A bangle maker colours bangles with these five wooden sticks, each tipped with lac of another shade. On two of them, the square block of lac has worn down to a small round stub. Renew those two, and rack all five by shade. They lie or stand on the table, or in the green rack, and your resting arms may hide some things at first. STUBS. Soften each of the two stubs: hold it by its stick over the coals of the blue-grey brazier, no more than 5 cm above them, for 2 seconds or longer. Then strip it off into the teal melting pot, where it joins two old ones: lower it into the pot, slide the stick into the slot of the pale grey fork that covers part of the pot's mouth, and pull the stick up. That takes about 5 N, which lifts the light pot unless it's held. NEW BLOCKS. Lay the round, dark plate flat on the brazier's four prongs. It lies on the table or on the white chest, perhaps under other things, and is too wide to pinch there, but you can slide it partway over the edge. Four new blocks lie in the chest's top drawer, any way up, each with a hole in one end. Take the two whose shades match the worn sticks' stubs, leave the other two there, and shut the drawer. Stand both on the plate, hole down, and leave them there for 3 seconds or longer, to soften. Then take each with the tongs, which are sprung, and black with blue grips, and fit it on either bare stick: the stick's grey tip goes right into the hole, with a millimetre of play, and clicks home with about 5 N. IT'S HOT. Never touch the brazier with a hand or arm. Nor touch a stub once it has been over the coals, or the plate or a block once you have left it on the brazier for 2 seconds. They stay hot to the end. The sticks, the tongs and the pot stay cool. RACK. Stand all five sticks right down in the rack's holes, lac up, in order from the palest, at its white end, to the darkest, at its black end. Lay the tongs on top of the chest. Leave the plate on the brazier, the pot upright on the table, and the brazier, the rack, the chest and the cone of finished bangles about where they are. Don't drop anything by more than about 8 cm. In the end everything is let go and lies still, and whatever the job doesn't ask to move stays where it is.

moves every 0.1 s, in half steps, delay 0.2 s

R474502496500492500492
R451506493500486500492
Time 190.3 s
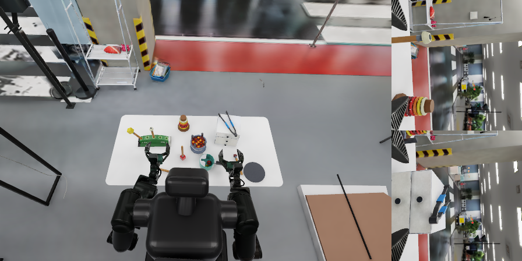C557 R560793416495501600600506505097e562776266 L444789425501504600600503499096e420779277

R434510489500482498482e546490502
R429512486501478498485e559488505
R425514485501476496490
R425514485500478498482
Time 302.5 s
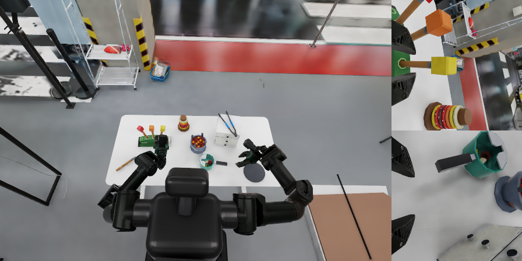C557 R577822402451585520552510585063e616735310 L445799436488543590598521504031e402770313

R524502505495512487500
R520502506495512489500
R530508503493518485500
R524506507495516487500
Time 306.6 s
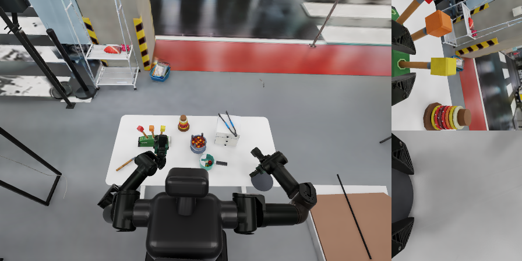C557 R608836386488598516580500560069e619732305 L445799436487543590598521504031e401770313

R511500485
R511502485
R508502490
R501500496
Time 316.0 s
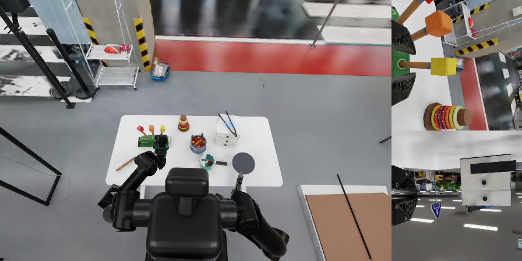C557 R579810378530485594499401485005e593763269 L445799436487543590598521504031e401770313

R464478531506492501496
R464476533506492501496
R452472542508490498496
R444464550510488498496
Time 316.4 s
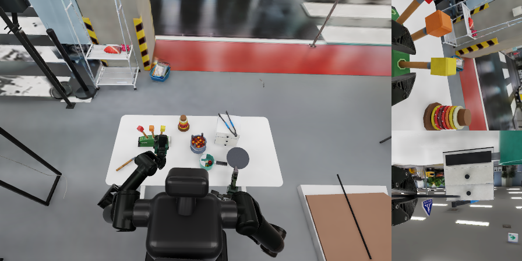C557 R570806386524482596500402482005e592766273 L445799436487543590598521504031e401770313

R464478531506492499496
R466478530506494499496
R456474541504492499496
R446464551506488501496
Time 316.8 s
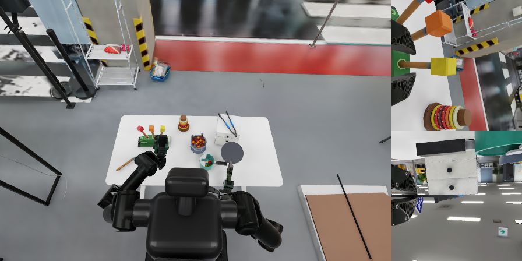C557 R562802393518479596501402479005e590768279 L445799436487543590598521504031e401770313

R464472533506492501496
R464476533506494499496e484512520
R455478543503492497496
R447468553504492499496
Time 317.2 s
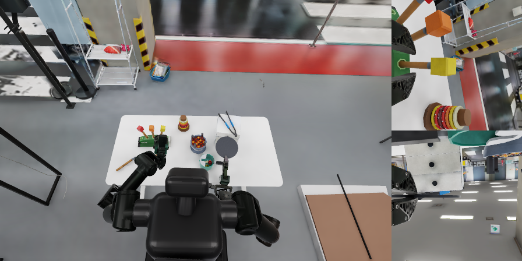C557 R554799400512478597502403477005e589770284 L445799436487543590598521504031e401770313

R467474534504494499496
R461476525502494500496
R445480529498492499496
R430470535500490498496
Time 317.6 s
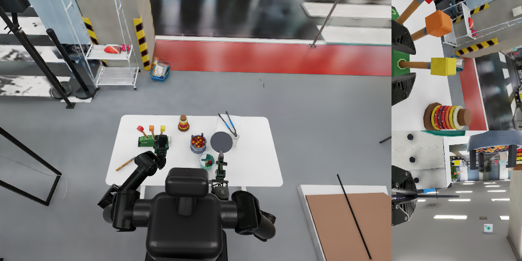C557 R546796408507478597502403478005e586772290 L445799436487543590598521504031e401770313

R454474523502492500496
R453480519500492500496
R439488520495490497496
R425480523495488497496
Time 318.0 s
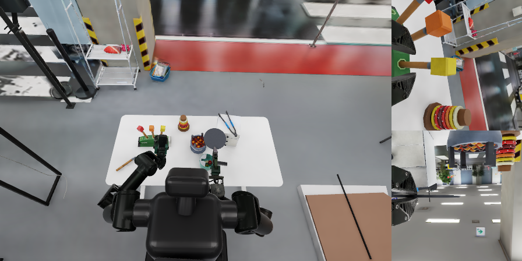C557 R536793413502481598502402481005e583773295 L445799436487543590598521504031e401770313

R452482515498492499496
R458488514496494501496
R457500516492494500496
R453496517494492499496
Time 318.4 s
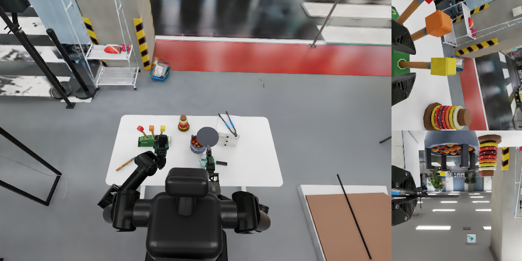C557 R525793416496487599502401487005e581774300 L445799436487543590598521504031e401770313

R464496514495494497496
R472494513498496499496
R479492509500498500496
R485496507498498499496
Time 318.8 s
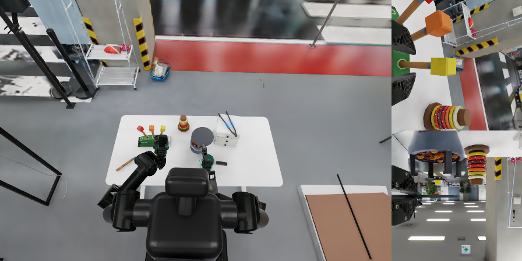C557 R517795419491494599501400494005e579774304 L445799436487543590598521504031e401770313

R487500507
R485496507500498498496
R485498507498496499496
R485496507498496499496
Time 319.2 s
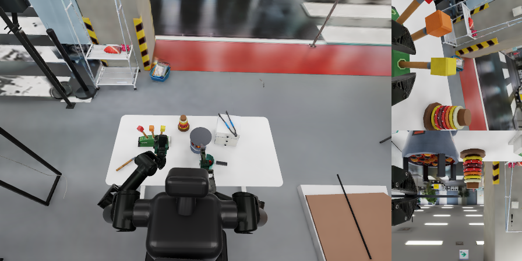C557 R515796420490498600501400498005e578774305 L445799436487543590598521504031e401770313

R489496507
R493490504e493504497
R495490503
R499494502
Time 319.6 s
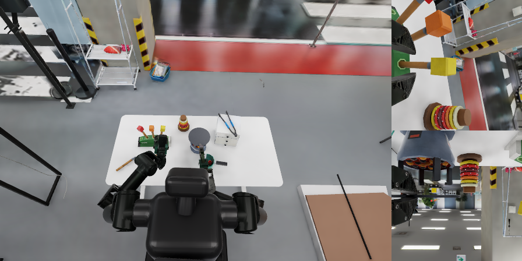C557 R513797421489500599500400500005e578774307 L445799436487543590598521504031e401770313

R498494500
R498494500
R498492500
R499494502
R499496502
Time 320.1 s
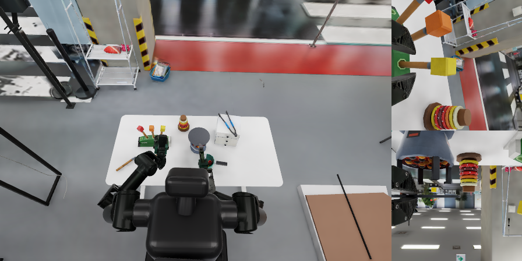C557 R512797421489500599500400500005e577774306 L445799436487543590598521504031e401770313

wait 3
R500508500
R500516498
R501526496
R501528496
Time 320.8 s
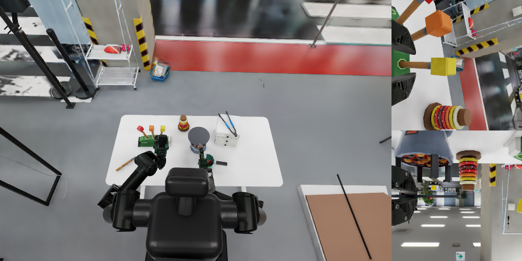C557 R512797421488498599500400498005e577775306 L445799436487543590598521504031e401770313

R501526498
R500524498
R500522498
R500522498
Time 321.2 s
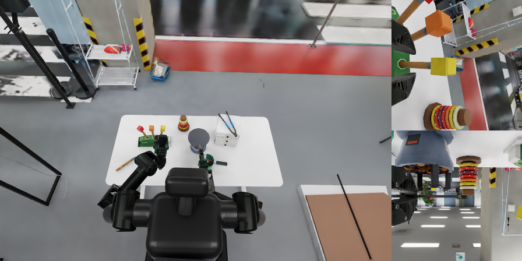C557 R512801421488499599500400499005e575775305 L445799436487543590598521504031e401770313

R501516498498500500522
R501508498498500500522
R501506498498502500518
R500508498498500500507
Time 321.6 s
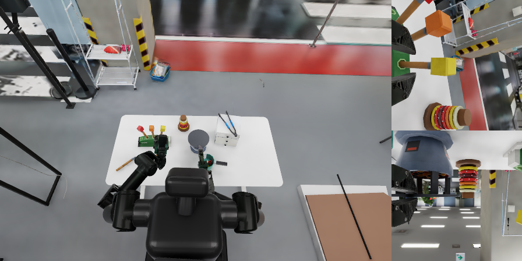C557 R512804421488498599500400498013e574776305 L445799436487543590598521504031e401770313

R500510498
R503512497
R501508498
R501506498
